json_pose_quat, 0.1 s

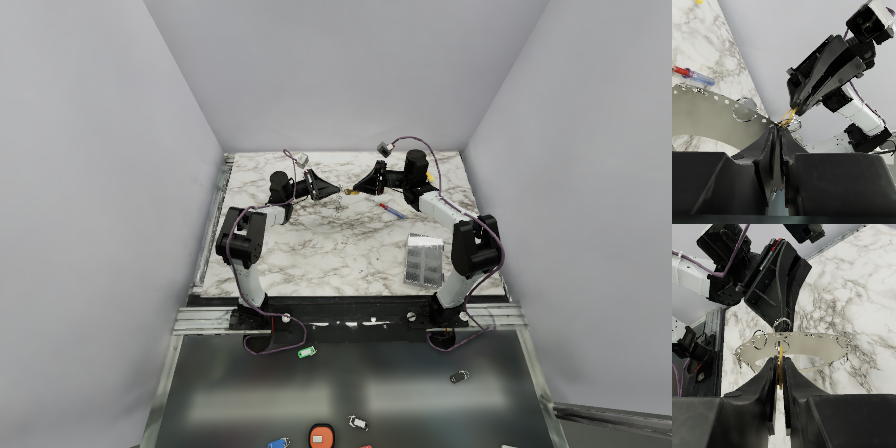R 383 -30 245, 19 98 -8, 88 -20 -43, 3. L 393 43 219, 33 -94 6, -29 -4 96, 3. Camera -169 50 952, 50 -1 -87, -1 -100 0
{"right": {"position": [0.383, -0.030, 0.245], "rotation": [0.538, -0.656, -0.328, -0.415], "gripper": 0.003}, "left": {"position": [0.393, 0.043, 0.219], "rotation": [0.692, 0.685, 0.017, 0.227], "gripper": 0.003}}

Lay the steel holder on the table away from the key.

{"right": {"position": [0.381, -0.028, 0.247], "rotation": [0.537, -0.651, -0.335, -0.419], "gripper": 0.000}, "left": {"gripper": 0.000}}
